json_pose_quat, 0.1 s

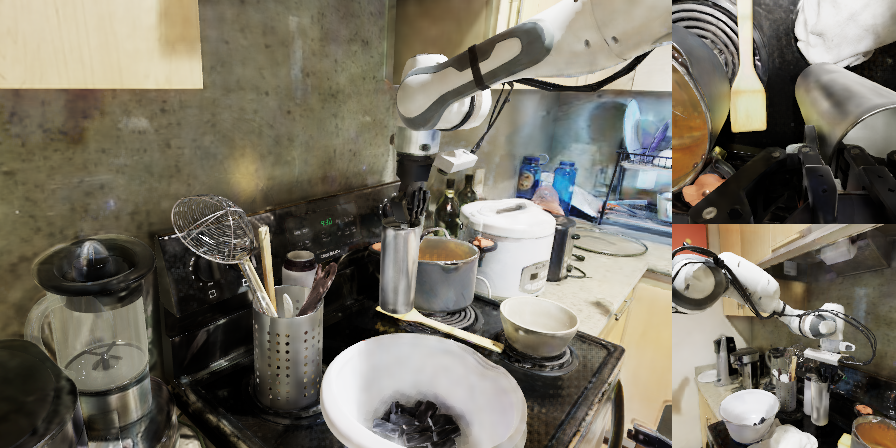R 667 -84 256, -1 -1 -100, -13 99 -1, 6. Camera 196 681 558, 63 -71 -31, -74 -67 3
{"arm": {"position": [0.667, -0.084, 0.256], "rotation": [0.003, 0.064, -0.998, 0.004], "gripper": 0.006}}

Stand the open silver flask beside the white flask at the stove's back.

{"arm": {"position": [0.709, -0.061, 0.241], "rotation": [0.002, 0.060, -0.998, -0.007], "gripper": 0.000}}
